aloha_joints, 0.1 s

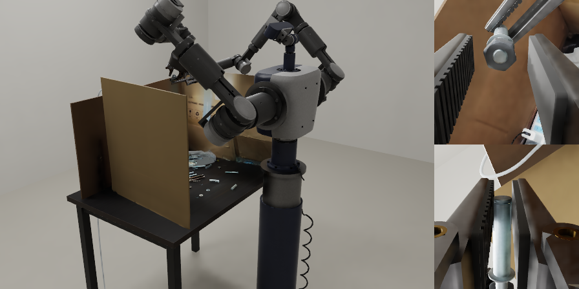R joints 42 83 107 101 112 45 -36, 596 -18 476, 52 82 -23, -56 12 -82, 10. L joints 134 -75 18 94 -90 -41 159, 551 26 513, 68 -50 -54, -73 -49 -47, 30. Camera -712 1445 870, 55 -76 -34, -81 -59 0
[2.332, -1.306, 0.318, 1.635, -1.576, -0.722, 2.774, 0.40, 0.732, 1.455, 1.872, 1.765, 1.962, 0.790, -0.622, 0.13]

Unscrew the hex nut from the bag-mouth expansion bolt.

[2.332, -1.306, 0.318, 1.635, -1.577, -0.722, 2.774, 0.41, 0.732, 1.455, 1.872, 1.765, 1.962, 0.790, -0.622, 0.00]
